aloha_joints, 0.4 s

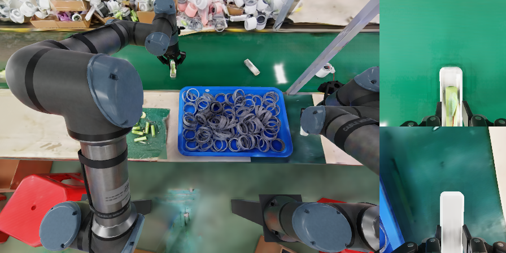R joints -91 -87 -137 -46 90 16, 361 -487 51, 0 0 -100, -29 -96 0, 27. L joints -100 -131 -79 -61 90 -10, 684 91 20, -1 0 -100, 0 -100 0, 28. Camera 76 -1 755, 36 1 -93, 0 -100 -1
[-1.751, -2.291, -1.370, -1.057, 1.569, -0.181, 0.32, -1.581, -1.521, -2.383, -0.811, 1.571, 0.282, 0.31]

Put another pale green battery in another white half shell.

[-1.751, -2.108, -1.482, -1.123, 1.571, -0.209, 0.30, -1.211, -1.382, -2.303, -1.031, 1.572, 0.583, 0.00]
